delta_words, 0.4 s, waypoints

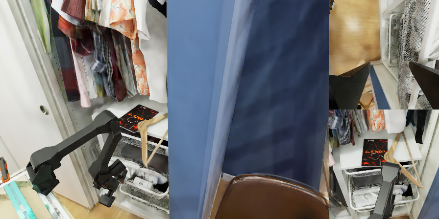R -258 955 655, 15 93 33, 38 -36 85, 71. Camera 674, -1 57 82, 100 2 0

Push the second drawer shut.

R right 10 down 1 away 21 tipaway 2 tipright 1 open 1
